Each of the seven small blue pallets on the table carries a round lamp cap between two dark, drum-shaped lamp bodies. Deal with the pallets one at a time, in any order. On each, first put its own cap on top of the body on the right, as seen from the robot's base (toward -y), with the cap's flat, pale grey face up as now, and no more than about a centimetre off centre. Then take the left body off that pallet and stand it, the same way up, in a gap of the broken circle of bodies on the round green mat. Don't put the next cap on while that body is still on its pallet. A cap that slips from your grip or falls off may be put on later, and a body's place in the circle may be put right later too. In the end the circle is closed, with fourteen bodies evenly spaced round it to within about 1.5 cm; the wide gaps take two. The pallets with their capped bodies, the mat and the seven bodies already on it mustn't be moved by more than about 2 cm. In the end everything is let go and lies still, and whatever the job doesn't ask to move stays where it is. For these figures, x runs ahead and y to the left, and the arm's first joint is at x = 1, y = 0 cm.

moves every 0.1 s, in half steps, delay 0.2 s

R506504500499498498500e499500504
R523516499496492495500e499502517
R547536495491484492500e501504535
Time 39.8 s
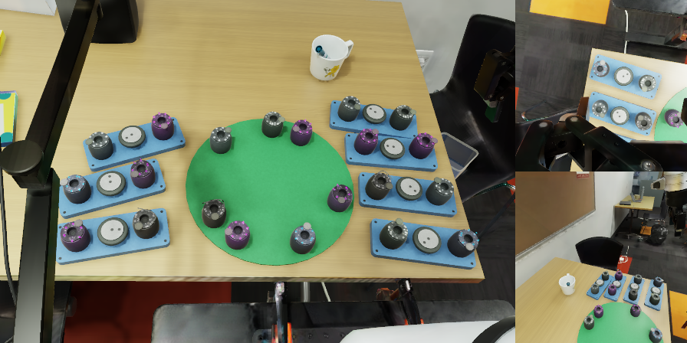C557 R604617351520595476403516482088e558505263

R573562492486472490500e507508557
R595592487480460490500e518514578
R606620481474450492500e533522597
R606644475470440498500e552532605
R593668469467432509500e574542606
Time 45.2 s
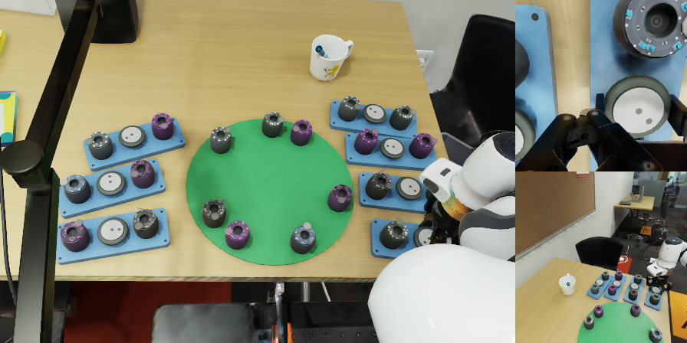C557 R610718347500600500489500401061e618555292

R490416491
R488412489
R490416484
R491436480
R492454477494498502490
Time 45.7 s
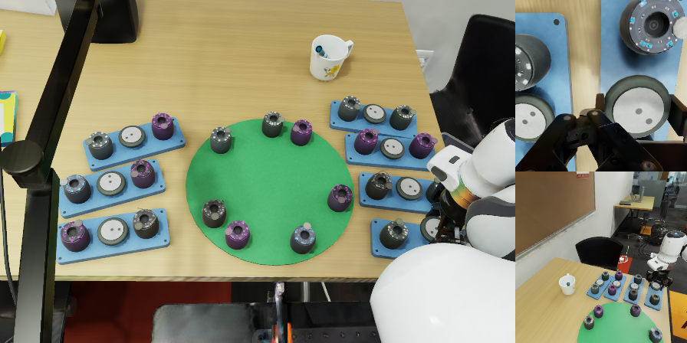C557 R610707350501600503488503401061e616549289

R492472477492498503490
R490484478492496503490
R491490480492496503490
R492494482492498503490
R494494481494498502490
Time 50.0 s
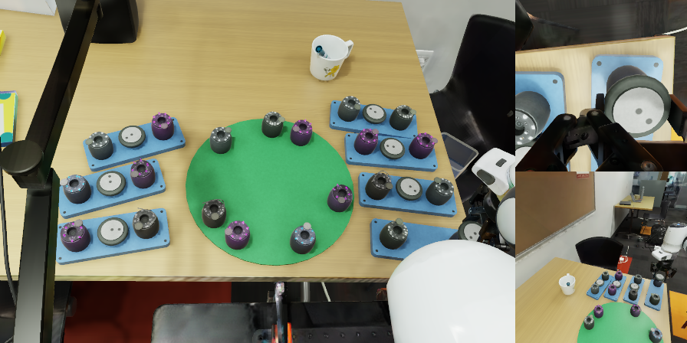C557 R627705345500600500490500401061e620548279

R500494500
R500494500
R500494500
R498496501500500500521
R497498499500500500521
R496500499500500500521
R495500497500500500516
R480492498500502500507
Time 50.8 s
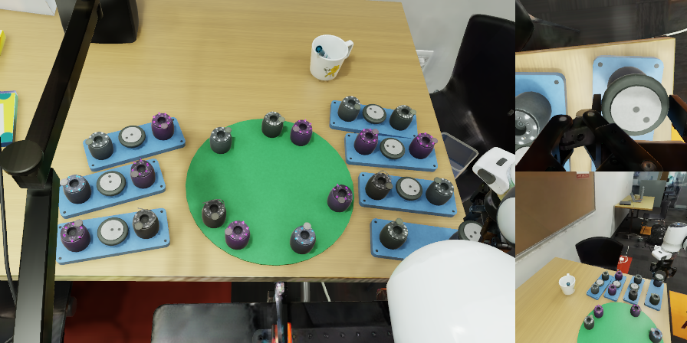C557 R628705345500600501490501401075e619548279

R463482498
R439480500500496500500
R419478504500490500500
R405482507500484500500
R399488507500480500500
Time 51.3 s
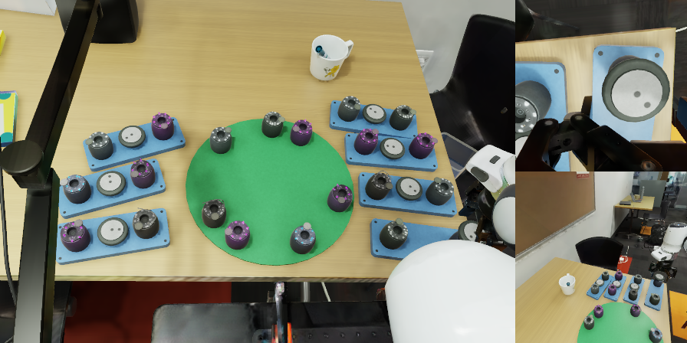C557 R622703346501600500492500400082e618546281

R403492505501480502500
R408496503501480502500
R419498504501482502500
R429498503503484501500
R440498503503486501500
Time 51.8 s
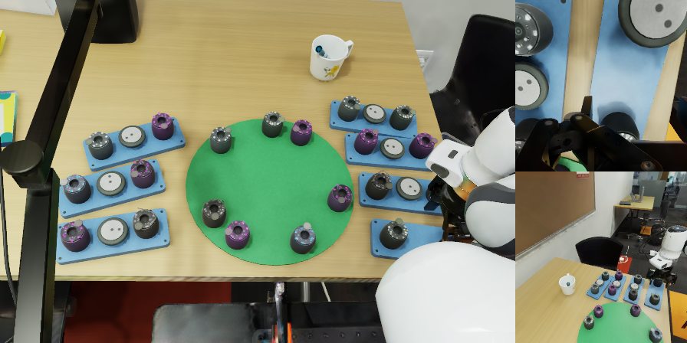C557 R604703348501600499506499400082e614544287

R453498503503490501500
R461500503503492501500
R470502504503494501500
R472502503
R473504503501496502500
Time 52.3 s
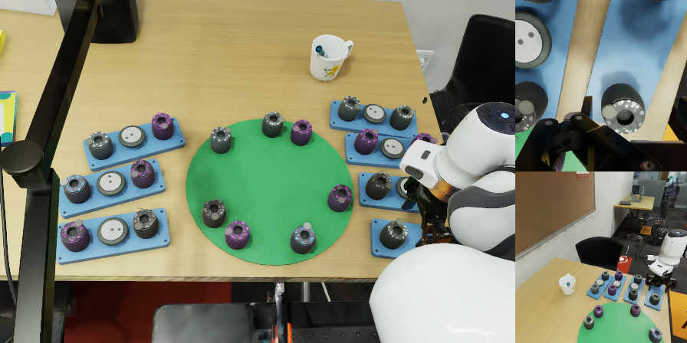C557 R596703348501600499515499401082e612543291

R475506502501496504500
R475508502501496504500
R477508501501496504500
R481508500
R484508501
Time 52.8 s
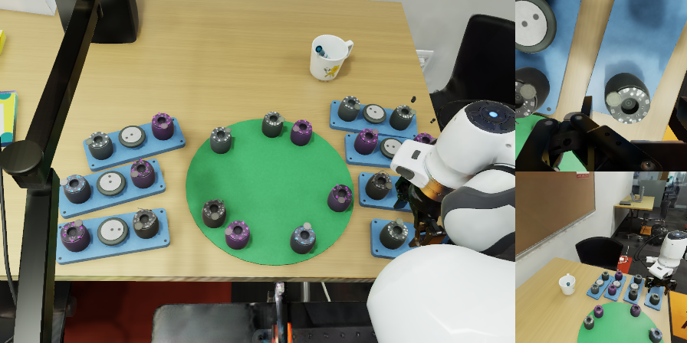C557 R593703349501600500518499402082e611543292

R487508500
R490508501
R490508501
R490508501
R490508501
R492506501
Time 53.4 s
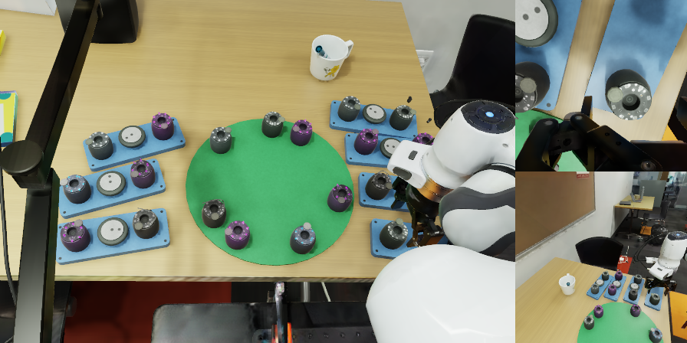C557 R592704348501600499519499402082e611544293

R496504501
hold
R503500503
R505500503
R505500503
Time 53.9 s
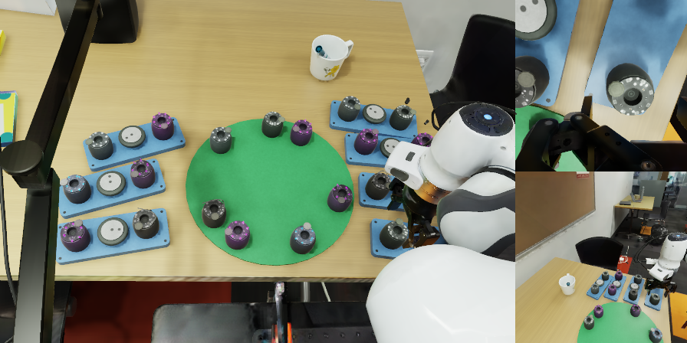C557 R590704348500600500518500402082e611544293

R505500503
R503500503
hold
hold
hold
hold
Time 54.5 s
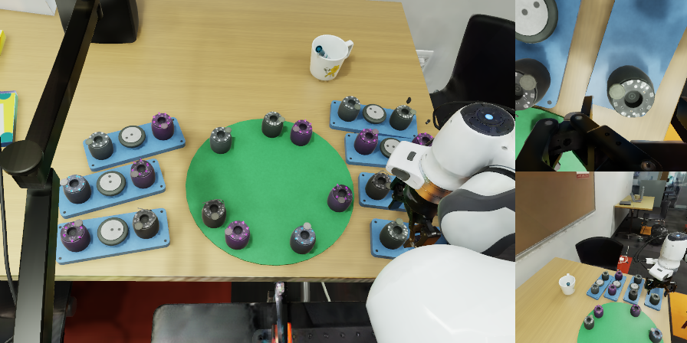C557 R591704349500600500518500402082e611545293

R500520500
R500542500
R500562500
R498574501
R495560504
R494540508
R495520510
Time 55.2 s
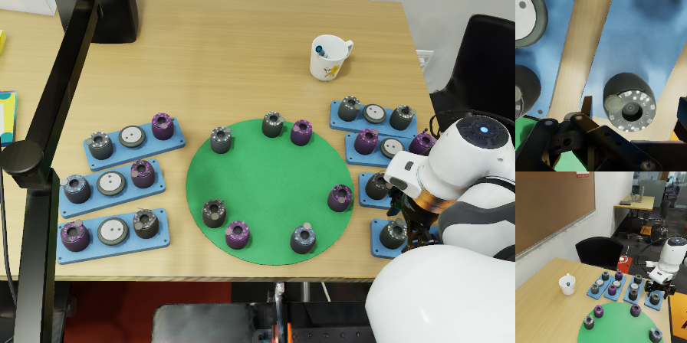C557 R591712347499600500518500402082e614550294

R499506509
R501500508
R500498506
R499498504501500496460
R500498500499500498460
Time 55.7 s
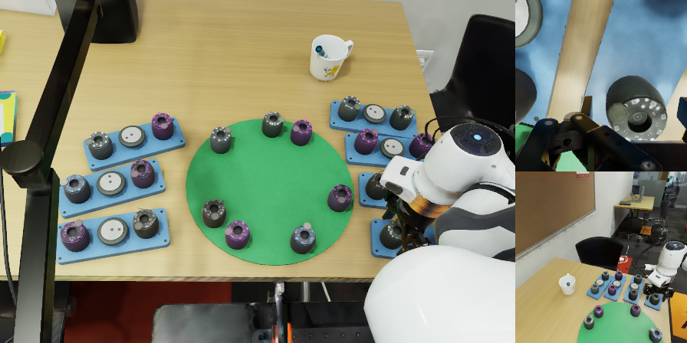C557 R591715348499600500518501402082e615554296

R502496499499500498460
R504494499499500498460
R505494496499500498460
R503494497500500500460
R501478496500500500460
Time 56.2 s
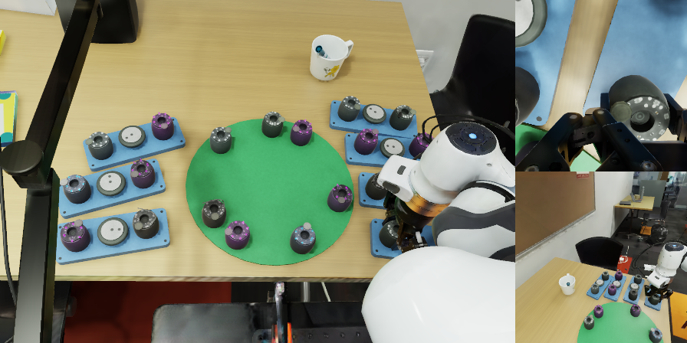C557 R591715349500600500518500402053e614554297

R498460494500500500460
R496438493
R494418489
R492414488
R495416485
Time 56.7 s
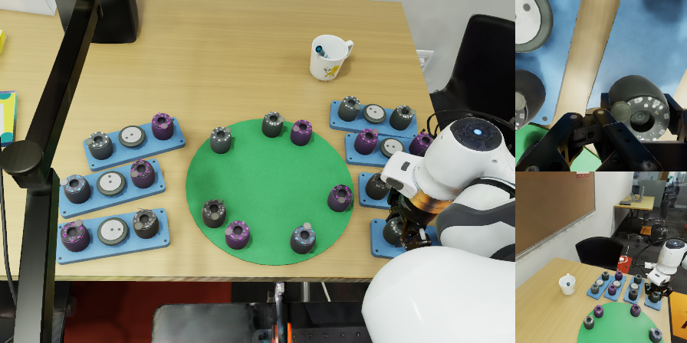C557 R591710350501600501517501401052e612550296

R496434480
R497452480
R496472480
R494484481494496502490
R492492484495496504490
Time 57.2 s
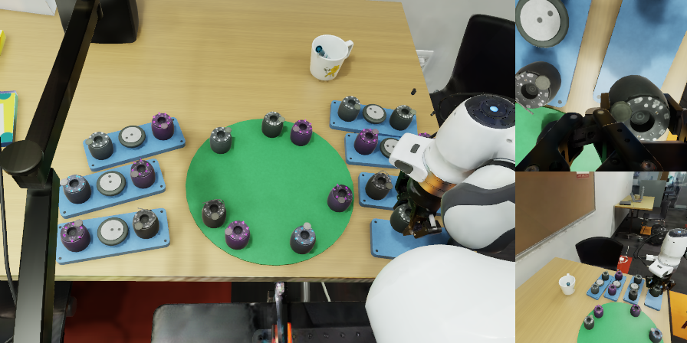C557 R592699351501600502517502401052e609541292

R493494485
R496494487
R496494487
R497496486
R501498489
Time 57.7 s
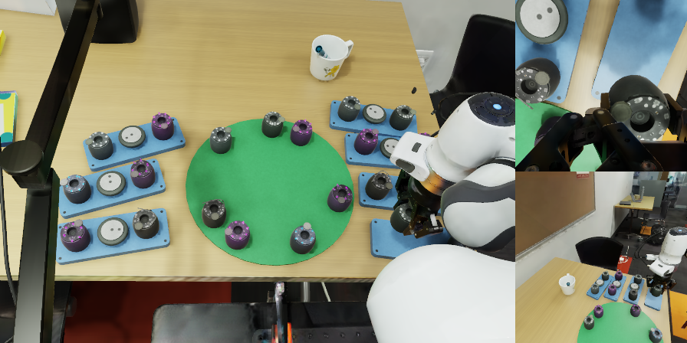C557 R591699350500600502518502402052e608540291

R500500494
hold
hold
hold
hold
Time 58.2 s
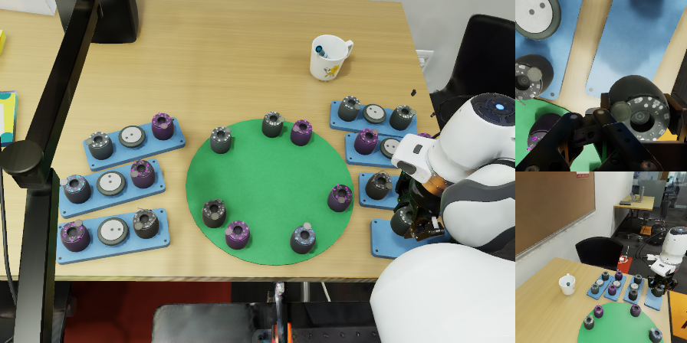C557 R591698348499600500519500402052e609539290

hold
R485494505
R467486509
R441488513501494497490
R424490517501488497490
R412502519501480496490
R408510522501474496490
R415518522501474496490
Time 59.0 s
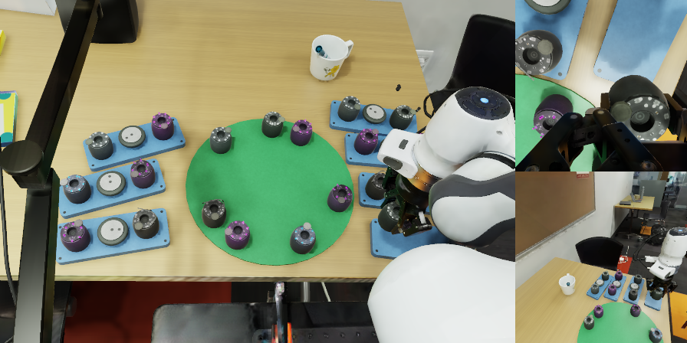C557 R580697350498600500525500403052e606539293

R417530524501474497490
R419544523502474499490
R426560525503474501490
R434570529503476501490
R452566527503482501490
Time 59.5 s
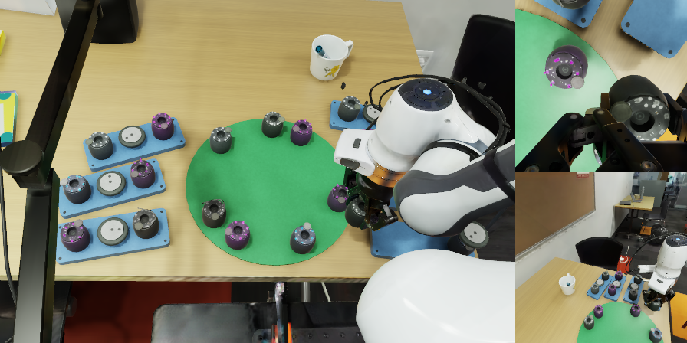C557 R565699352501600499543499410052e602541301

R466568524503486501490
R478566522503490501490
R485564518503492501490
R487560517503494501490
R486554515503496501490
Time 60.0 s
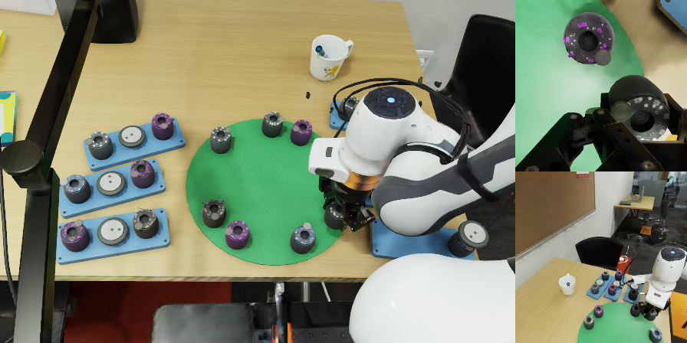C557 R558707354501600499553499415052e601549308

R489548512
R491546511
R494544508
R494544508
R494542508
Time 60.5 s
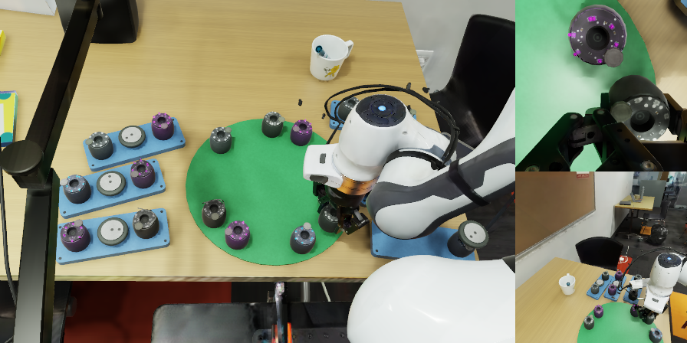C557 R557712355500600499555499416052e602554311

R494536508
R494530508
R496526508
R496524506
R495522504
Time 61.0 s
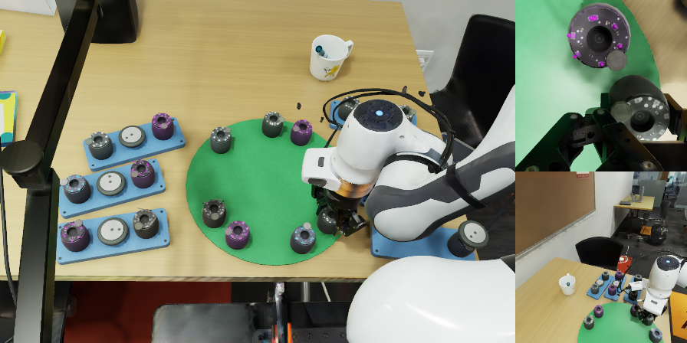C557 R557714355500600499555499416052e603556312

R495516504
R495508504
hold
hold
R500494500
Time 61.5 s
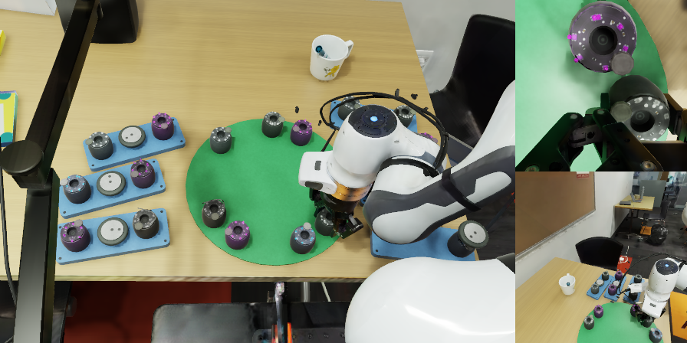C557 R556718356501600500554499416052e602559314

R500494500
R500494500
R500494500
R500494500
R502494499
R501496497
R503496497
R503496497
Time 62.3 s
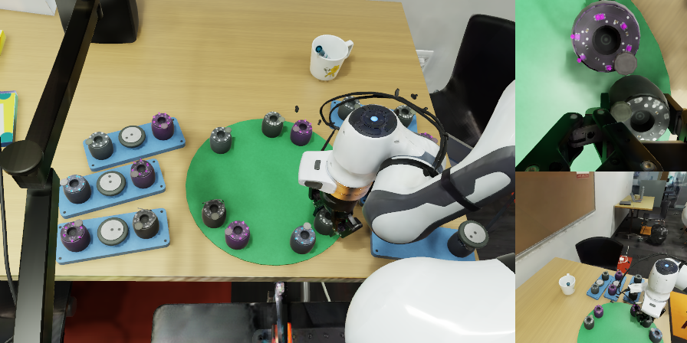C557 R556717356500600500554500416052e602559314

R503498497500500500530
R501500496500500500530
R501500496500498500530
R498500494500500500523
R502478493500500500514
R504456492500500500506
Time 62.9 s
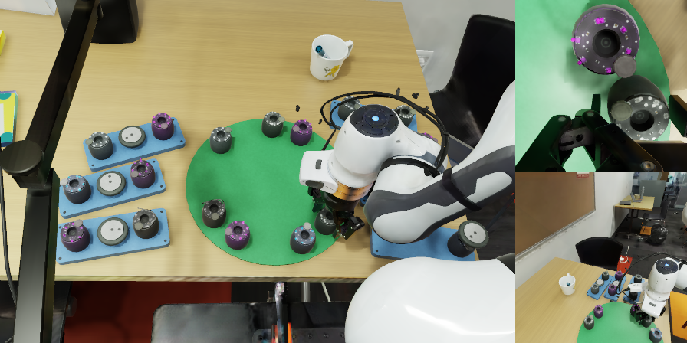C557 R556717357500600501554500416075e602558313

R516432499500508500500
R529414505498516501500
R545414514498522501500
R559420518498526501500
R569436523498526501500
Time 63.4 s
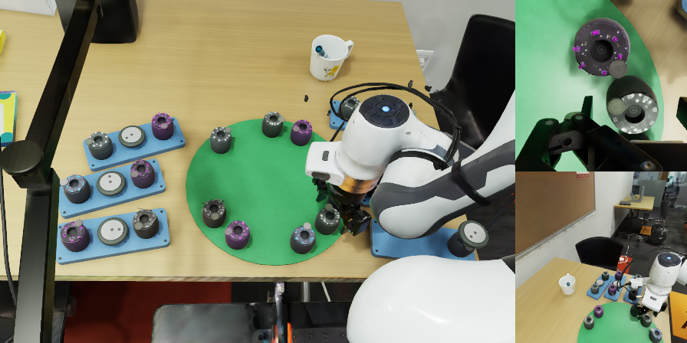C557 R560708358500600502548501412081e602552309

R573450524496528501500
R575468529496528501500
R579480533496528501500
R578490537496526501500
R580498543496526501500
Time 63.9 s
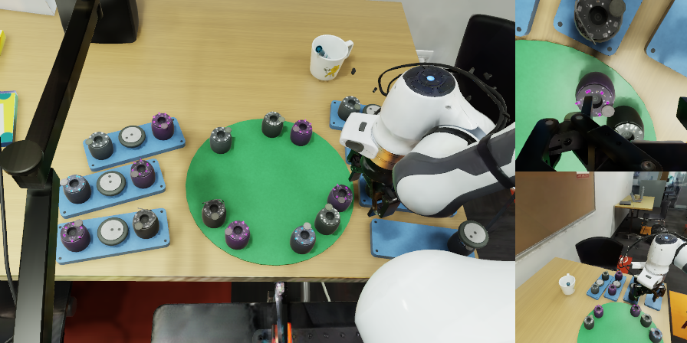C557 R575699364501600502530502405081e604544302

R582506544494528502500
R580514545494528502500
R576524544493526504500
R567532541494524506500
R556536534494522506500
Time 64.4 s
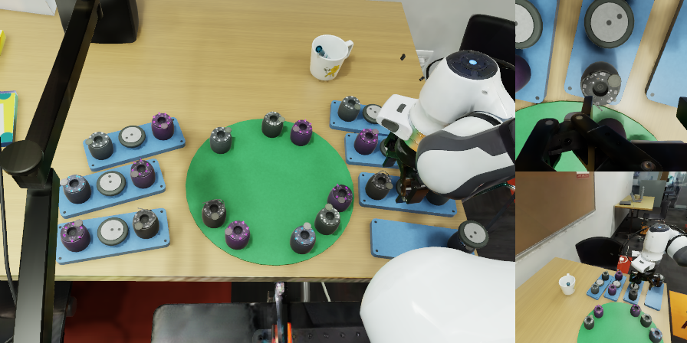C557 R591697371503600503512503401081e607545298

R546536529494518506500
R534534520493514504500
R527534516493510504500
R521534512493510504500
R516532509493508504500
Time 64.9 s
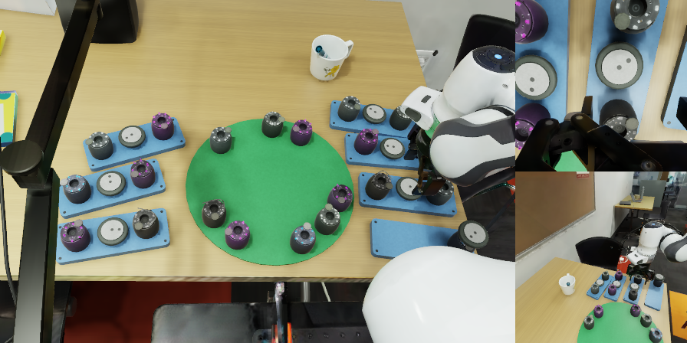C557 R601699377502600504500504400081e610549298

R515532508493508504500
R513532506491508505500
R513530506491508505500
R513530506491508505500
R508528504493506504500
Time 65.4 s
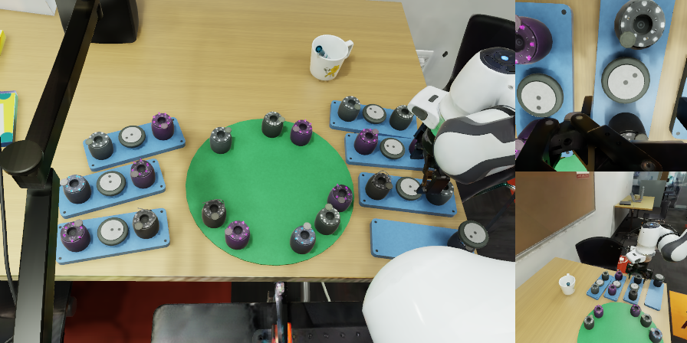C557 R605701378502600503496504400081e612552299

R503526501493504504500
R497524499493502504500
R495522497493502504500
R495520497493502504500
R495520497492502503500
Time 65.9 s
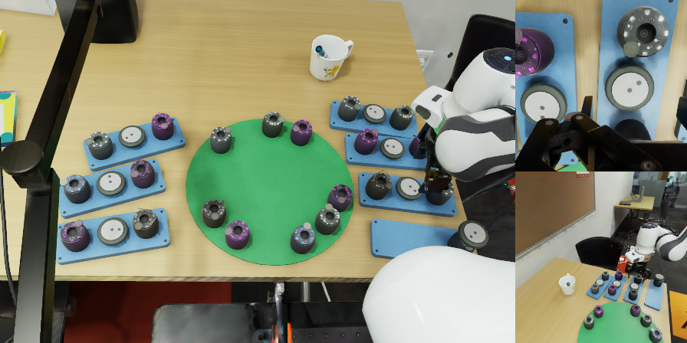C557 R606702379502600503494504400081e613554299

R496518499492500503500
R496512501
R495506504
R497500503
hold
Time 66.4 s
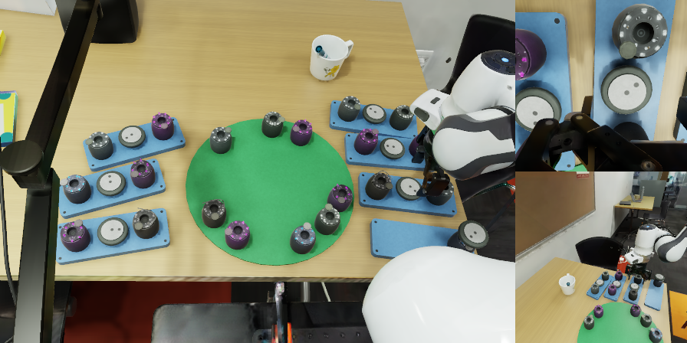C557 R606705379500600500493500400081e613556300

R500496500
R501496497
R501496497
R501496497
R501496497
R501496497
R501496497
R501496497
R503526501
R503556503
R503560503
R499572504
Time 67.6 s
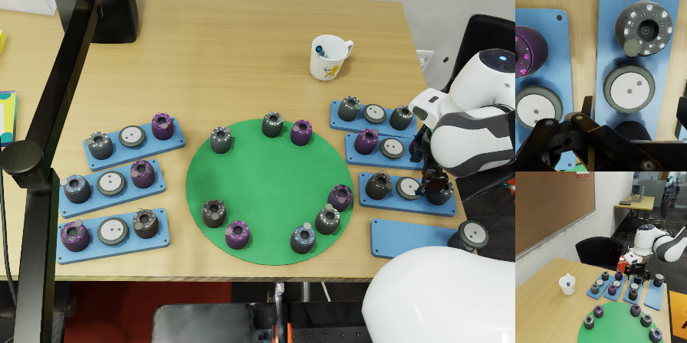C557 R606706379500600499493499400081e613557301

R497576505
R499562509
R499544511506500500500
R501528515508502499500
R503518514508502499500
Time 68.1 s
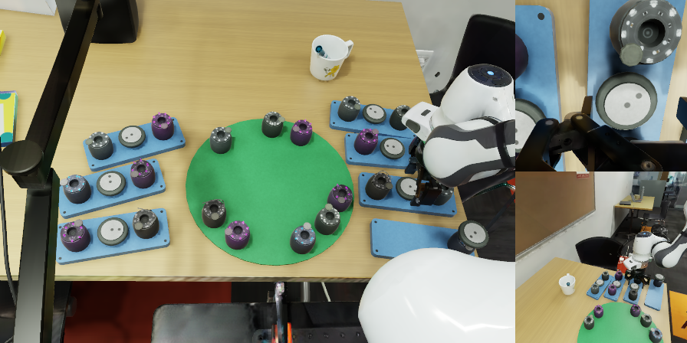C557 R605715377500600496494496400081e613563303

R503514514508502499500
R500514513508502499500
R499514509506502500460
R497512505504502499460
R497506503502502499460
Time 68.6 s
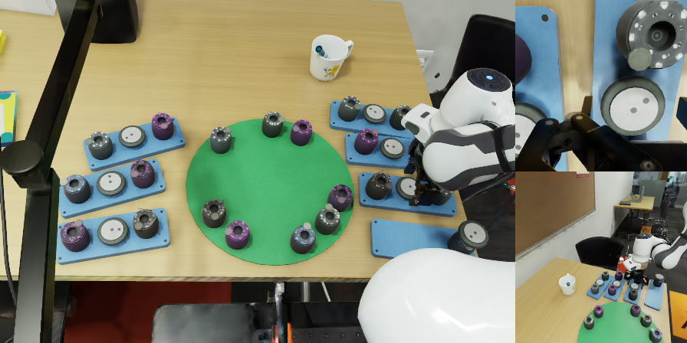C557 R606716379500600499494499400079e614564304

R499502503500500500460
R501498502500500500460
R501498502500500500460
R499480498500500500460
R497462492
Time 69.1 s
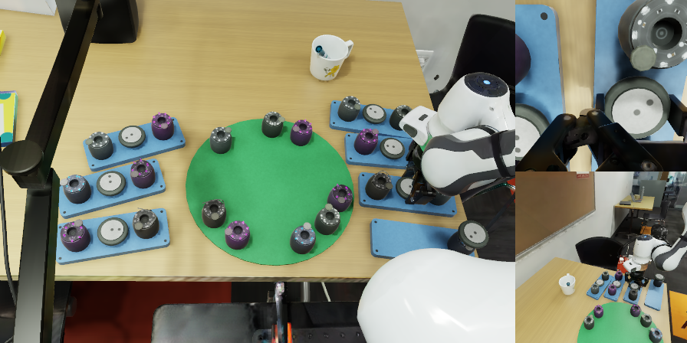C557 R606717379500600500493500400061e614565304

R497438492
R496414489
R495404485
R496404476
R497422472494500500490
R499440471492498501490
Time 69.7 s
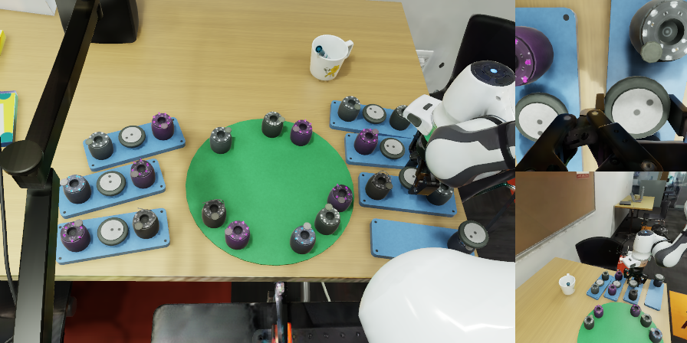C557 R606708383501600504492504400061e613561302

R496458470490498501490
R494470468490498501490
R494476468491496503490
R494480468491496503490
R496480470491496503490
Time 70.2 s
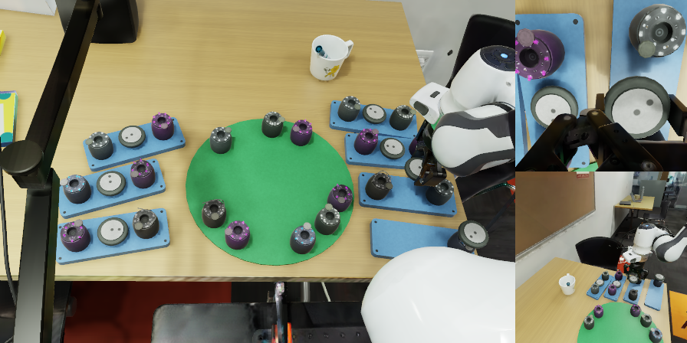C557 R606703383501600504492504400061e613556300

R496478470492496503490
R498480475494498502490
R498484482
R499490490
R499496496
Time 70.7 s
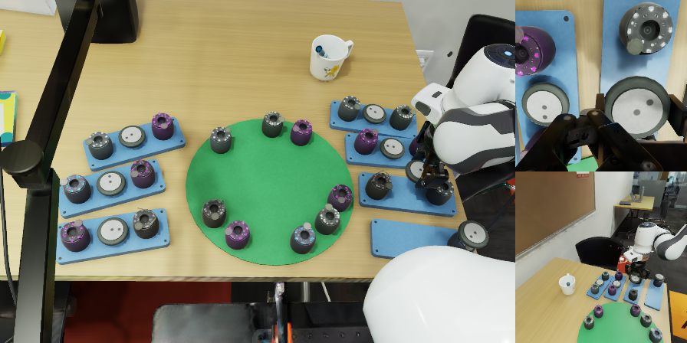C557 R606701379500600501493501400061e613554299

hold
R499504504
R501504504
R501504504
R501504504
R501504504
R501504504
R501504504
R501504504
R529504499
R551502495
R565502493
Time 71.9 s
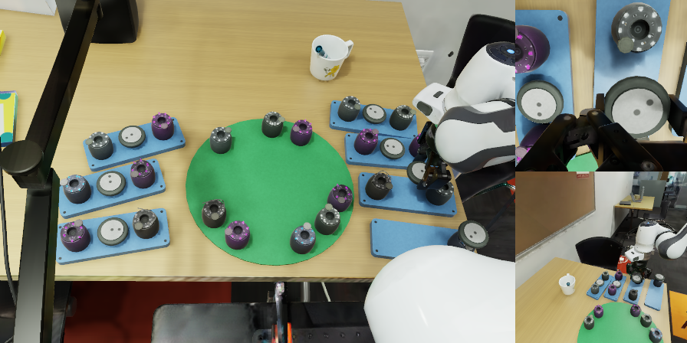C557 R606700378500600500493500400061e613552297

R564506491
R555512494
R543516496
R534518499
R526516502
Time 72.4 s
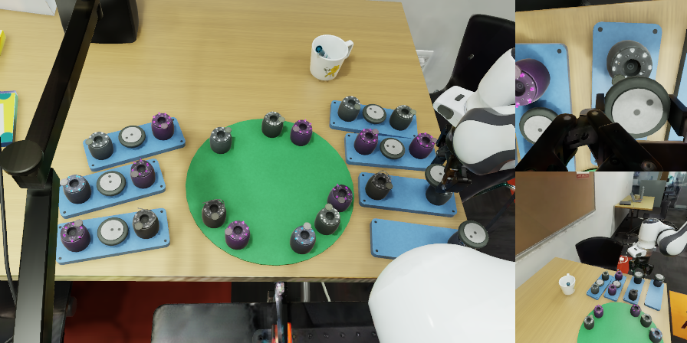C557 R617700376501600501492501400061e615553294

R518514502
R515516501
R515518501
R515522499
R517524501
